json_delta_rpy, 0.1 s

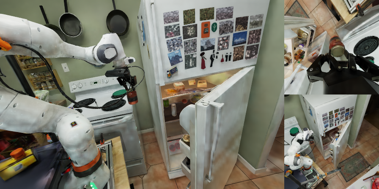R 306 255 216, 15 15 -98, -69 73 0, 58. Camera 200 -450 439, 23 90 -36, 94 -31 -16

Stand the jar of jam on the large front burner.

{"arm": {"position": {"x": -6.3, "y": 13.1, "z": -2.5}, "rotation": {"roll": 0.0, "pitch": -0.1, "yaw": 0.8}, "grip": 0.20}}
